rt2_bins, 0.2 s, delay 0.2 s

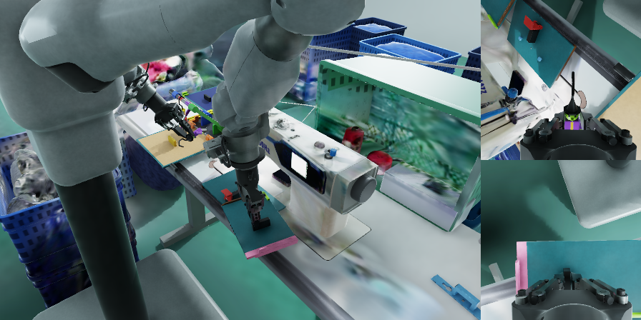R 272 -302 98, 7 -15 -99, 32 94 -12, 11. L 339 109 119, 49 -40 -77, -44 65 -62, 25. Camera -124 -763 711, 50 65 -58, 80 -61 0

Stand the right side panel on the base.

0 130 146 134 131 134 113 255 129 135 125 109 133 147 255
